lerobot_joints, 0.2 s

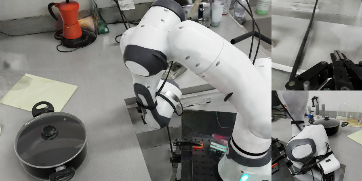R joints -6 56 -32 -136 0 194 43, 310 -383 -69, -8 -42 -90, 90 37 -25, 0. Camera 270 659 991, 8 -74 -67, -99 -11 0
{"j1.pos": -5.8, "j2.pos": 56.4, "j3.pos": -31.5, "j4.pos": -135.8, "j5.pos": -0.4, "j6.pos": 194.2, "j7.pos": 42.6, "grip.pos": 0}

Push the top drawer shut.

{"j1.pos": 5.5, "j2.pos": 72.4, "j3.pos": -37.3, "j4.pos": -130.5, "j5.pos": 9.1, "j6.pos": 202.2, "j7.pos": 47.4, "grip.pos": 0}
